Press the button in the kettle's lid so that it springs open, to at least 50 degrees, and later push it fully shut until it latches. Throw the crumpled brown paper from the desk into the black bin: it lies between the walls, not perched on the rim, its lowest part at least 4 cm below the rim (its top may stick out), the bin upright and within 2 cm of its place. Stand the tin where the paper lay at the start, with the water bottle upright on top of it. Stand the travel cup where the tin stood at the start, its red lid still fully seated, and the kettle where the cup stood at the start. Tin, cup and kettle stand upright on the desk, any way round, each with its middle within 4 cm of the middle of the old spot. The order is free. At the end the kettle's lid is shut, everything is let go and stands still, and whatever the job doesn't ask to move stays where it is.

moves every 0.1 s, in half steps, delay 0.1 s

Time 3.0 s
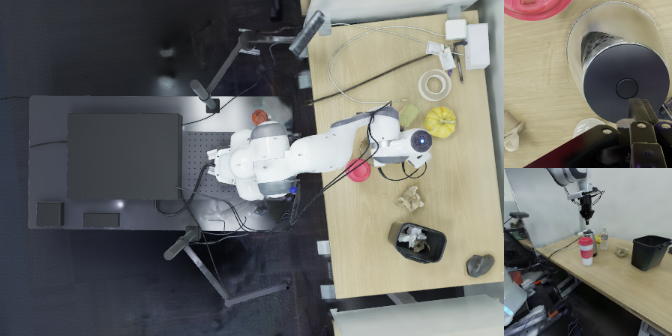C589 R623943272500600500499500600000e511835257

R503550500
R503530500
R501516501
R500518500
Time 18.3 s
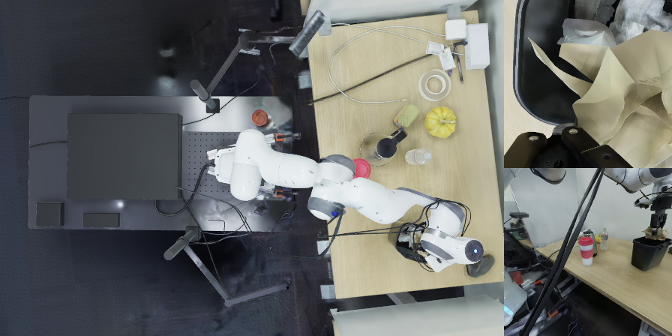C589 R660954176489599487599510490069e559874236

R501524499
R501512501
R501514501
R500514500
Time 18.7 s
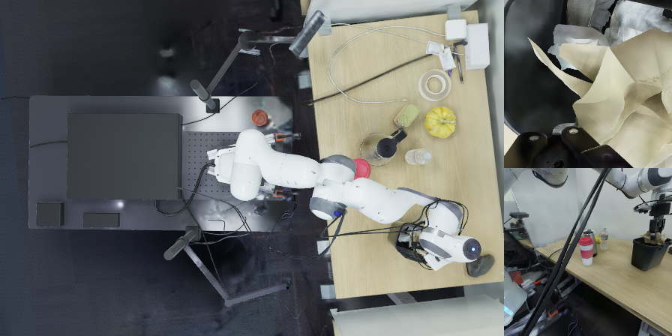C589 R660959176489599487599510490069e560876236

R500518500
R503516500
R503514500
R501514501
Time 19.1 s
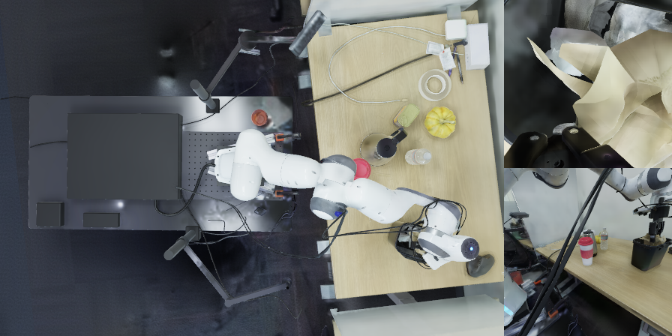C589 R660962176489599487599510490069e560877236

R500512500
R500506500
hold
hold
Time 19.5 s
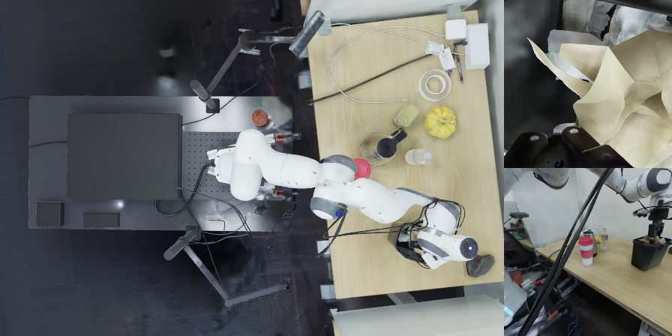C589 R660963175489599487599509490068e561877236

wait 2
R500500500501500499520
R500500500501500499520
R500500500500500500520
R501500501500500500513
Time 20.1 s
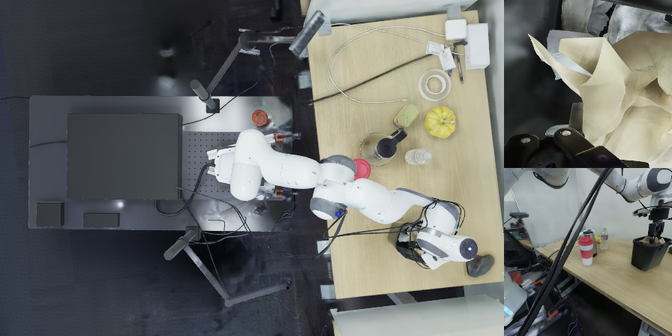C589 R660963175490599488599509490085e560877236

hold
hold
hold
hold
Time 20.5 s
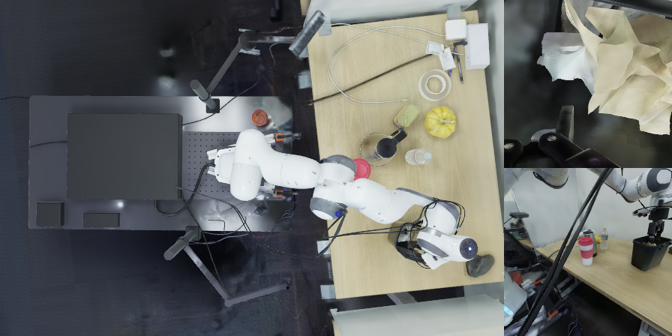C589 R660963176490599488599509490088e560877236

hold
R504456513
R507412526
R503418545501484501500
R496460555506468503500
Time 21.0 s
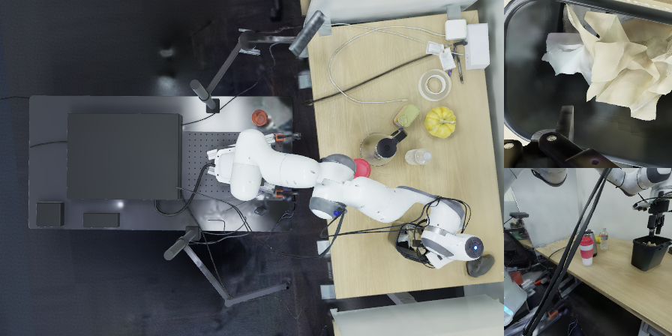C589 R662949181491599488599509495088e559873238

R496506561506462503500
R497502562504462502500
R494488568506464500500
R492492569506464500500
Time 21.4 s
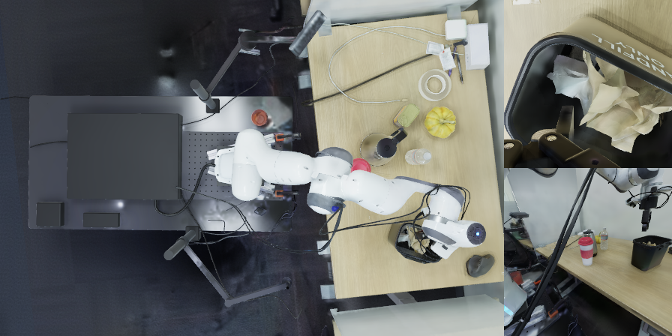C589 R661949195492599489597511523088e555866243

R491498565506464500500
R494498565504464502500
R494494568504464502500
R495494566506464500500
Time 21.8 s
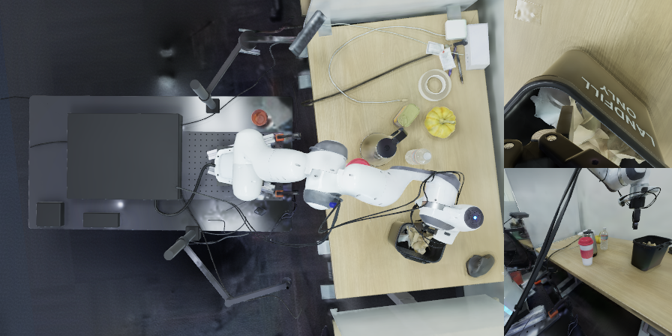C589 R661948209493599491587510549088e551860247

R493496566507464502500
R493496563507464502500
R495494566504464502500
R494494568504464502500
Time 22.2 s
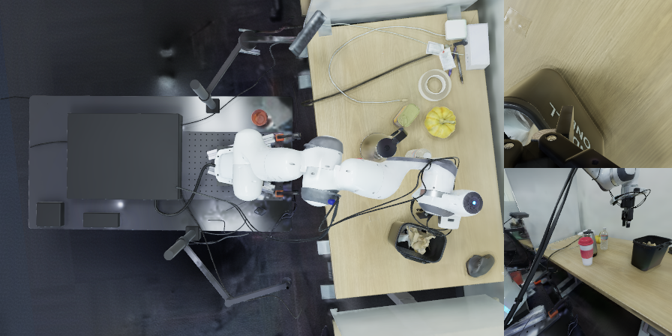C589 R660947223494600494570509571088e548857250

R494494568506462500500
R494494565507462502500
R494496565507464502500
R494496568506464503500
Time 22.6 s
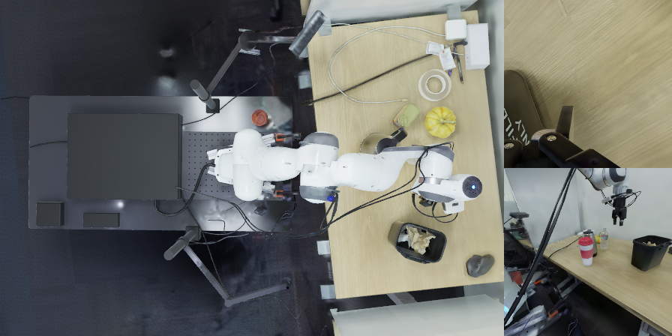C589 R659946237494600497548506588088e546854252

R494496568504464502500
R493494566503464503500
R493496566501464504500
R494498565500464506500
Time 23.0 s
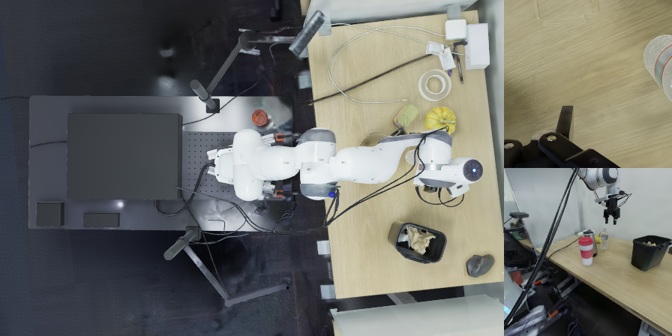C589 R658946252492600497522505597088e545854255

R497500565500464503500
R497504565500464503500
R497506565500464503500
R497504565500464506500
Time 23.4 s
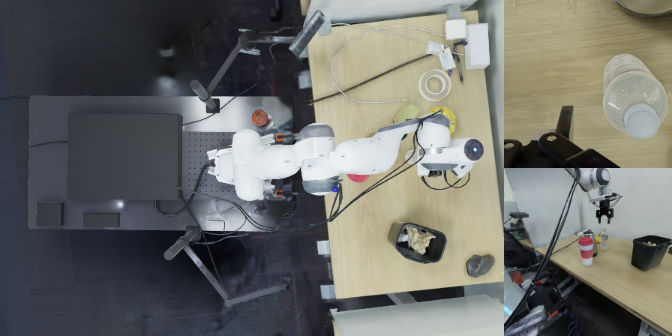C589 R657946266491599495495505600088e546854259

R497506565500464506500
R497508565500464506500
R497514565500464503500
R498514564500464503500
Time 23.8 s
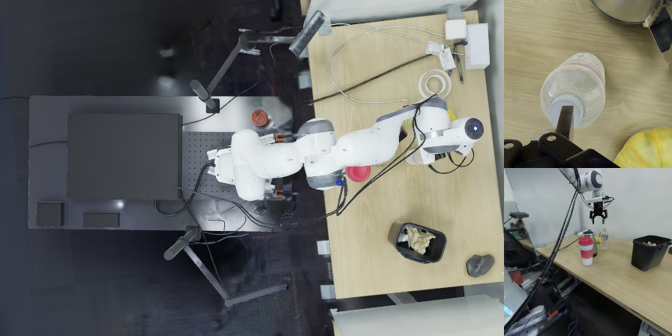C589 R656947278489599492471504596088e547856262

R498518564501464504500
R500522562501466504500
R498526561498468504500
R497526559500468503500
